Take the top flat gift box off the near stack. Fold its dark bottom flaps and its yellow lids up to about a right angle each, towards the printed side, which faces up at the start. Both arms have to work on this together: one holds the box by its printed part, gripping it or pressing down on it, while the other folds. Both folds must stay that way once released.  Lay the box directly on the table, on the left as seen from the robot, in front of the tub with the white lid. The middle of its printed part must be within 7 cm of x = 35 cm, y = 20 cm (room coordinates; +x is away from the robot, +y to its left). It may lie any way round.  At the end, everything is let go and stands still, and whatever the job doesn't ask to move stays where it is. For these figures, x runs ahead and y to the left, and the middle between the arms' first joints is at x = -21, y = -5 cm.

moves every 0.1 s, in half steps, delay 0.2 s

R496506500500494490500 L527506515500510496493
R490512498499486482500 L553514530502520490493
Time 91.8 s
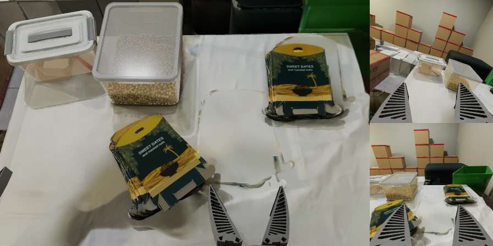C564 R520654289502536593600501497118e495613126 L392649295503533594595469508119e400614131

R490510498501488486500 L547510526502518492500e441540525
R490512498501488484494 L547510524502518492489e427536525
R488516497501484478494 L561518525500524490489
R486516497499484480500 L559518523499524488496
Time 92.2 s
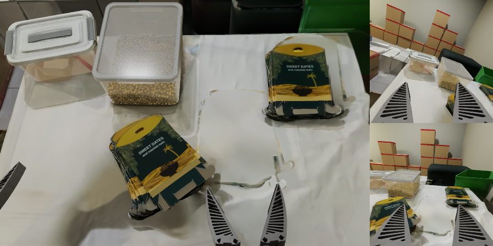C564 R518655289499535594600492504117e499613126 L400651300514532594593464498109e395621135

R484518495501484478495 L561514519499524486490
R482518495503482474495 L567518517499526482489e450540546
R486516495501486480500 L551514514499520486495e454528538
R484518495501484478500 L550518508495522486490
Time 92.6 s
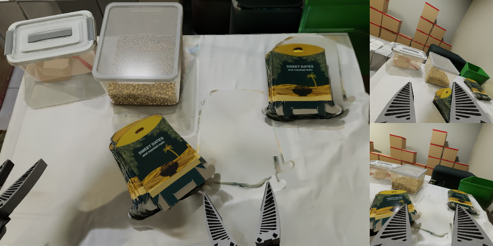C564 R515658288495535594596477514109e505612124 L412654303533530590588455483091e386628142

R482520495503480472500 L566522503493528480489
R476524493505478470491 L566526499491530476482
R476524493505478468491 L560526495489528474489
R472526491505478468491 L554526490485524475484
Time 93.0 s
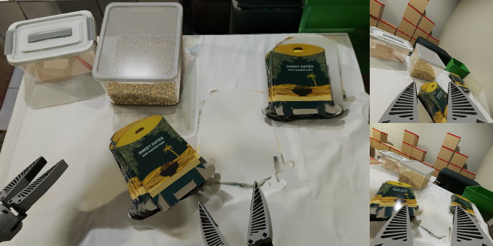C564 R511661287489535593588460525105e513611124 L424658304551528581577444471073e378635151

R470524491505476470500 L547524488483522475490
R465526490505476472494 L541524486481522475483
R467524489507478470500 L535524484479520475489
R467524489509478470493 L529524485475518475486
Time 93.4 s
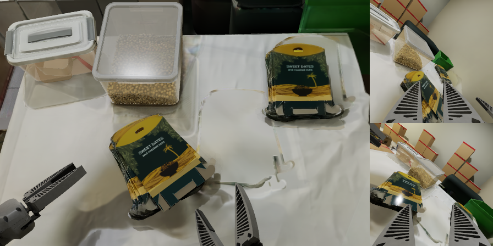C564 R506666286482535592572441536094e521611124 L435664302569525568560427466049e374640162

R463526488509476472495 L525524485475516475492e466510550
R461526488509476472500 L519524487473514475500e460504548
R459524488509478472500 L513530485471512477500
R459524488511478471500 L511528487469510479500
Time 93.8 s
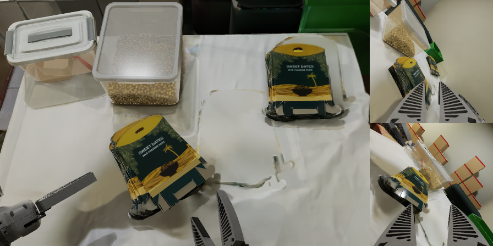C564 R500671283476534591551425542086e527610126 L441668298581521555541412474031e370644172

R461524488511476471500 L512524491469508479500
R459526486511476471500 L512520493469508479500e456492544
R457526486513478471500 L506526494467506482500e446484543
R459524488511480473500 L496530500469504485500
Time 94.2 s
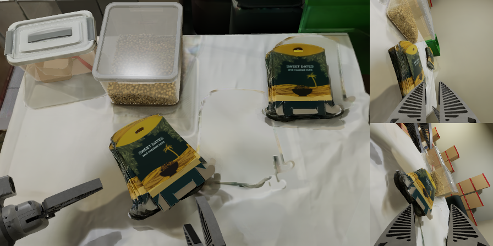C564 R493676281468534589527414543086e532611128 L444672295588518544524403492031e367646181

R465520490509482478500 L496526502473502487500
R474516493509486482500 L500518500477502489500e457478530
R488510497506494492500 L500510498488502495500e453472518
R490508496504494494500 L490516504490500500500
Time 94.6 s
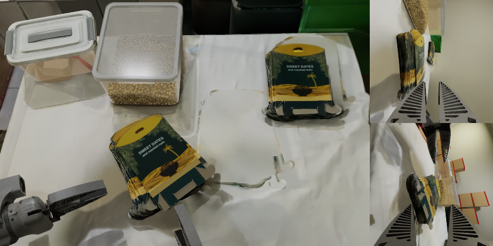C564 R485681278462534586505408538086e535612130 L446675295591515538512401511031e359643188

R488508497504494492500 L496508502490500496500
R486508495506494492500 L498512502490500496500
R488506497506494492500 L498508504490500496500e461472520
R490508496504494492500 L498506504490500496500e455464522
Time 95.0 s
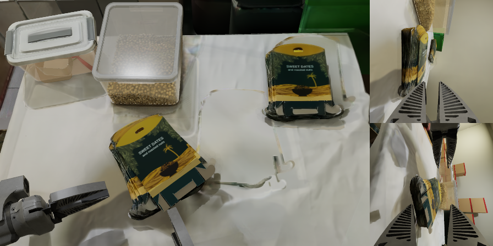C564 R482683277460533586498406535086e536613131 L445677294592516536510402518031e353640191

R490506498504496494500 L488510505492498498500
R490508496504496494500 L494508502492498496500
R494506498502496496500 L498504502494500496500e477478517
L498506502e477480515
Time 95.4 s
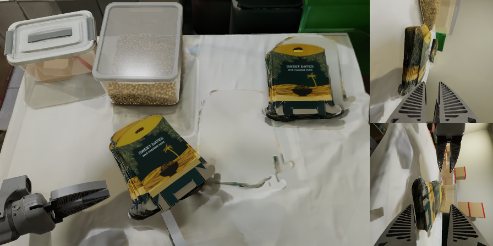C564 R480684276459533585492406533086e537614131 L445678295592515535507403524031e347636195

L492502506
L496498504
L498498504
L498498504
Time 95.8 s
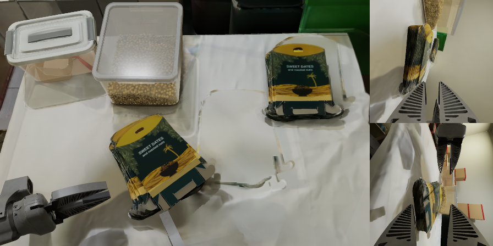C564 R480684276458533585491406532086e537614132 L445679294593516534506404526031e345633197

hold
hold
hold
hold
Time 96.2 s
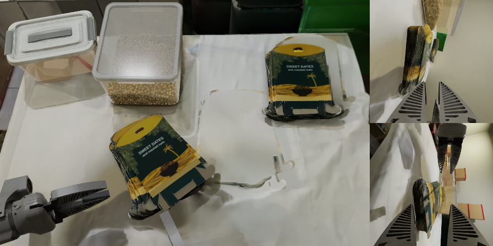C564 R480684276458533585490406532086e537614132 L445679295593515534506404526031e345633197

R494520510510500504460
R487540521518502507460
R487550527522502509460
R491542528520502509481
R495530522514502505490
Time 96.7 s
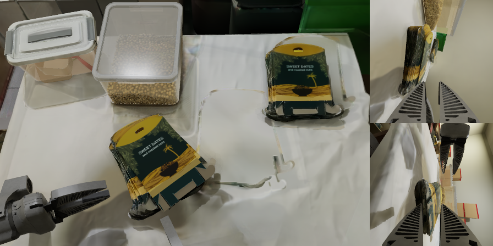C564 R478689277458527586493404527043e535619134 L445679295593515534506404526031e345633197

R489510525506502502500
R487500527
R487498527
R489498523
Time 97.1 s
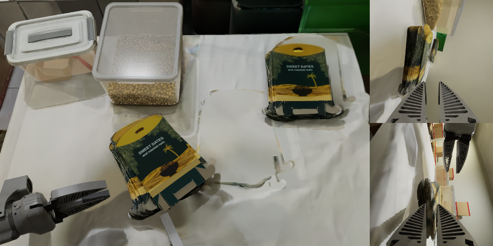C564 R476695282458517589497401517023e530628140 L445679295593515534506404526031e345633197

R491500516
R493500512
R494500508
R496492504500500500487
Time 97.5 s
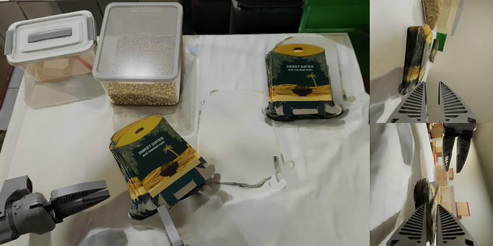C564 R475695286458516589498401517023e529631142 L445679295593515534506404526031e345633197

R498486500500500500487
R500488500500500500483
R502498498500500500491
R504500500
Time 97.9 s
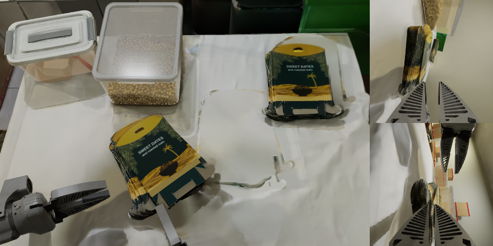C564 R473693287457516589498401516005e529631142 L445679295593515534506404526031e345633197

R504500500
R504500502
R504500502
R504500500
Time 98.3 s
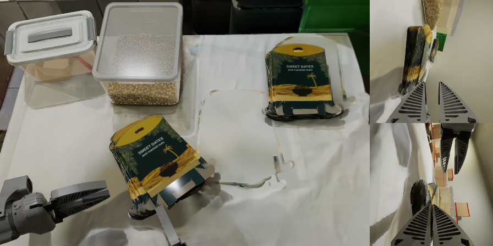C564 R473693287457516589498401516001e529631142 L445679295593515534506404526031e345633197

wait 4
R500482500498504500499
R500466498496506502499
R498454490492508504499 L512504505
R497456484492508504499 L523506511e493494518
R495462484494508504499 L525508513e493492520
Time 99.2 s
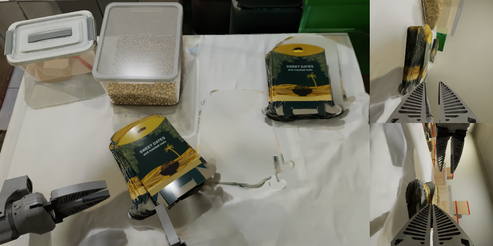C564 R474689287459517590498402517001e529629140 L445679295593515534506404526031e345633197

R497472482494506502499 L515504513
R495480482494504502499 L512500509
R493484482496504502499 L512502505
R495488486 L510504504
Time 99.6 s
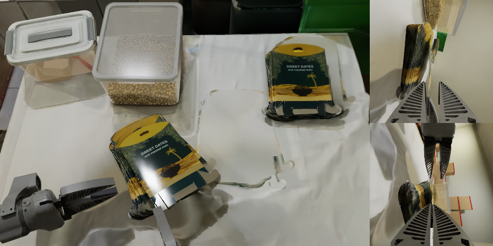C564 R473682284463520591503403523001e527623134 L450680297593515535506404527031e344633200

R493490488498502502499 L508506504e494494508
R492490490 L508508502e494494508
R492490490496502500499 L504504504
R491492488 L506500504
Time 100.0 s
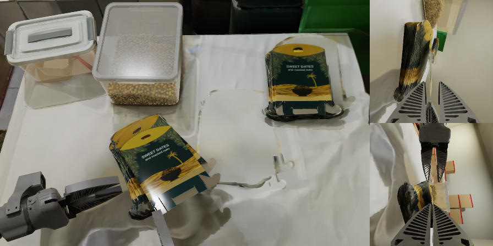C564 R474679282465521591504403524001e526620131 L452681298593515535505404527031e345633202

R492492490498502502499 L506500504
R494496492 L504502502
R494496496
R494496498
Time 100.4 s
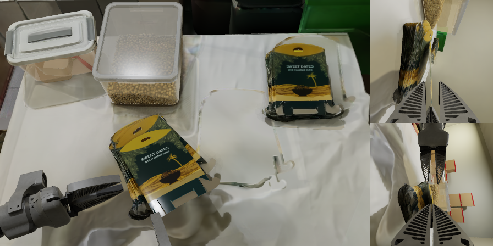C564 R473678280466522591505403525001e525618129 L452681299593515535506404526031e345633203

R494496500
R494498498
R494498498
R496498500
hold
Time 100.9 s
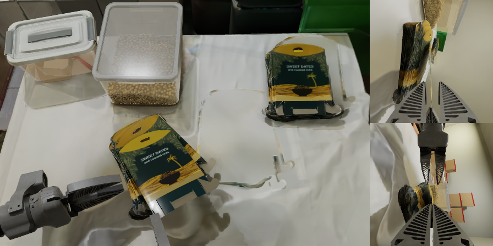C564 R473678280467523591505403526001e525617129 L453681299593515535506404526031e345633203

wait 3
L520504507500500500490
L537506514500500500490
L537502516
L521500513
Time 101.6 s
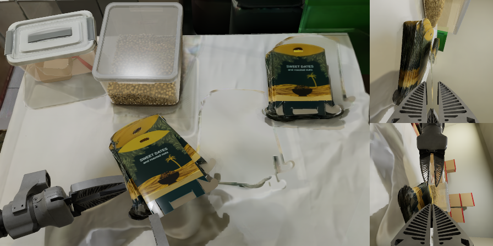C564 R472678280466522591505403526001e525617129 L455682299593515534506404527024e346634203

L516502509500502500500
L518504509
L518500509
L516500505
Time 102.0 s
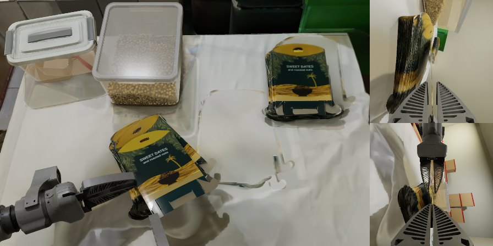C564 R472678280466522591505403526001e525617129 L460682301593515534506404527021e349637206

L512502505
L512502505
L510502506
L510502506
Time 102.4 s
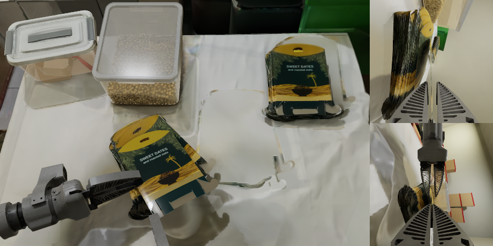C564 R472678280466522591505403526001e525617129 L463683302593515534506404526021e350638208

L508502504
L504502502500500500479
L500502500500502500479
hold
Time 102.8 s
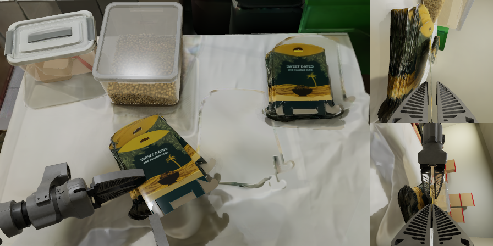C564 R472678280466522591505403526001e525617129 L465683303593515534506404526013e351639208

hold
hold
hold
hold
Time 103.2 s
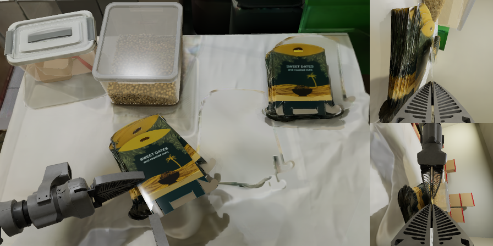C564 R472678280466522591505403526001e525617129 L465683303593515533506404527001e351639209

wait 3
R504492510496496498540 L502486506508500506500
R509482520490492496540 L502474510517500511499
R524470535486490493535 L503466516521502515500
R532466545484488491514 L503464518523502515500
R526468541486490493506 L503468518521502513500
R514456543484488493506 L505462524523502515500
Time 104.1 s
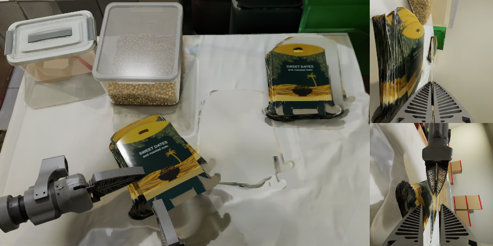C564 R475676283464530588501405533041e530618131 L466679305593517533512402518001e350638208

R512444551477486489505 L505456530529502519499
R505432556479486487507 L507450530533502518500
R501430558483486489505 L509456526531502519500
R499440554490488492505 L509464520529502519500
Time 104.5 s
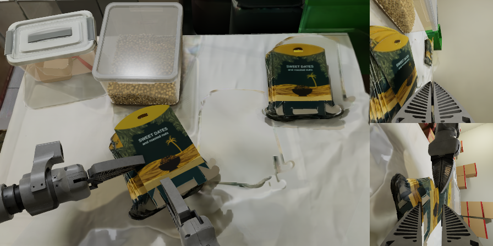C564 R480668293459548578491413549050e541626144 L467670310591522536524403497001e349636210

R498450552494490492500 L507468518529502517500
R500468538496492496500 L507472512529502517500
R499478530500492498500 L506472506529502517500
R505488516500494500508 L508474502529504517500
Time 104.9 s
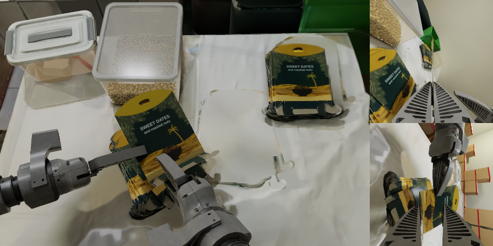C564 R480659301456557569483419556055e548636165 L469664313588526539537410477001e347635211

R508490508502494500508 L510478500529504515500
R516486497502492502517 L510478500529502517500e500500494
R524480491500492502514 L512480499529502517500
R528470507500494502520 L514482505529502517500
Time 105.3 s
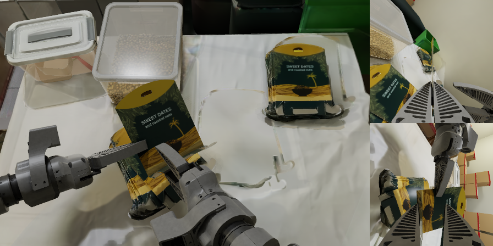C564 R481656304453557567480419555063e551637172 L470660314586528542546422459001e346634211

R527458527500494502514 L516482509529504517500
R520450549502494500519 L515484511525504513500
R511446560502496498513 L511484514521502511500
R505446564502496498508 L511488514518502509500
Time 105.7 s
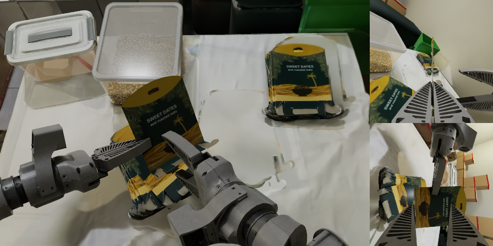C564 R485650306449556565479419554086e555636177 L472658315583530546554437444001e346634211

R504462542e541470558 L506490510512500505500
R508460540500498498510e545458558 L506492508510500506500
R506456546498498496510 L508494510514500507500
R509444560498498496506 L509492514516502509500
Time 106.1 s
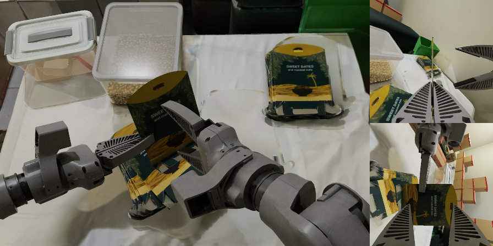C564 R486642316447556564478419554097e561633192 L474657317582530548557447437001e346633214

R508458540 L506490508510502504500
R512452539502498496506e532446553 L504490508510500504500
R506450540498496496506e537430562 L508494508514500507500
R515436555498498494500 L510492510516502509500
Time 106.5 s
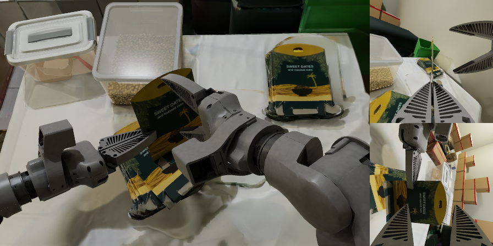C564 R486634324447558561475420555105e567625206 L475656319581530550559455432001e346633216

R512448539 L506492508510502506500
R516438535502498496500 L508490508514502507500
R511440532496496496500 L510492510521502511500
R514424539500496496500e509444562 L512490509521502511500
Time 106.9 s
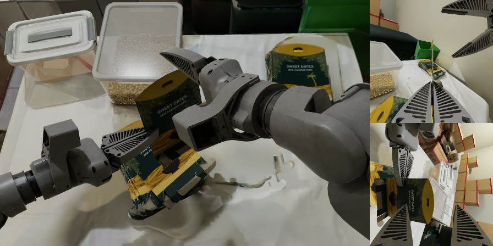C564 R488626331447561559472422557108e572615217 L476656320580531552560465428001e346632217

R508418538502498494500e505440562 L514490509525502513500
R508420538500498492500 L516488509531502517500
R498440536500498492500 L516488503533504516500
R486464535500498494500e486466553 L514490499533504516500
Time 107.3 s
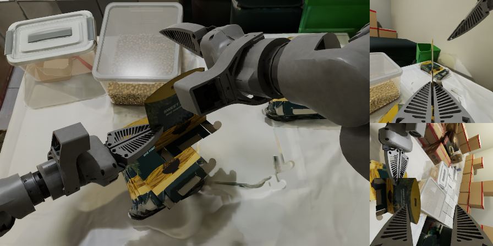C564 R489617337449566554467426559108e572606229 L479656322578530556562483423001e346632220

R483494521500498496500e501470522 L512492493531502517500e500500500
R491498512504500496500 L511492487529502515500e500502496
R500524490506500500500 L511496485525502513500
R507542474508500504500 L509500486521502511500
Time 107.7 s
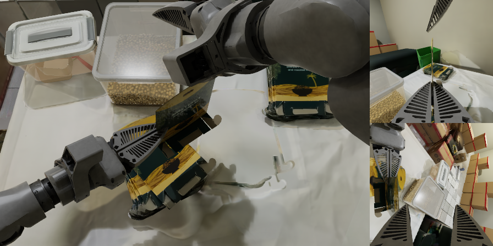C564 R487614341451569553463429560108e570601236 L481656321575527560560509421001e346631221

R526548455506502504500e547476396 L506496492514502507500
R532542446502502502500 L504494496510500504500
R530538455500500500500 L502494498506500502500
R524536463 L502494498
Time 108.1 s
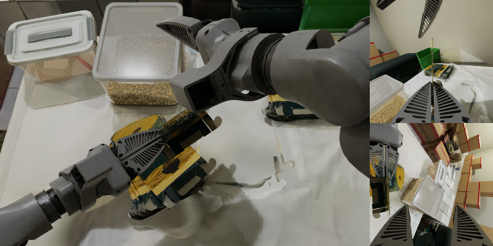C564 R489617337449564558466423555108e576599224 L483657319574525562558523422001e346631221

R520534467e502510460 L502494500
R514546465492500500500e493548476 L502494500
R511542471492500500500 L502494498
R503526480 L502494498
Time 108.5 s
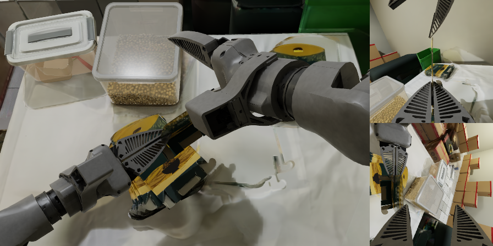C564 R494619331450563560466422553108e580594213 L483657319574525562558525422001e346630221

R499514488e484556503
R500512492e480564507
R494504496
R498506496
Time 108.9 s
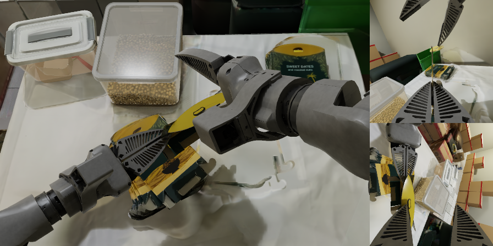C564 R496625328450565558465424555108e578603211 L483656319574524562558525422001e346630221

R502510494e490530496
R502510494e488530497
R496502496
hold
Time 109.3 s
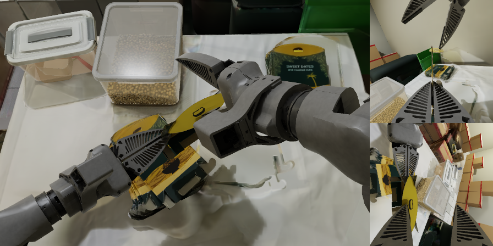C564 R496627328450564558466424555108e576609211 L483656319574524563558525422001e346630221

hold
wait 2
R504486498 L482500501496496494500
R508476496 L464500500489492486500
R510468490 L446506495481490477500
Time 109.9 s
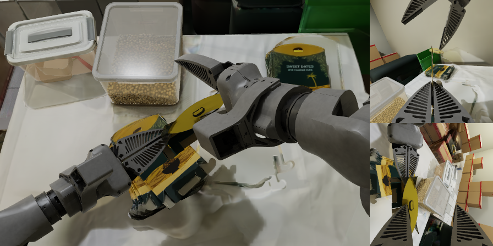C564 R496626327450564558466424555108e575611211 L482655319574524563558524422001e345630220

R511462485 L436512493475488473500
R515464481 L430522493473488473500
R517468477 L430524491475488473500
R509484484 L428526493475488473500
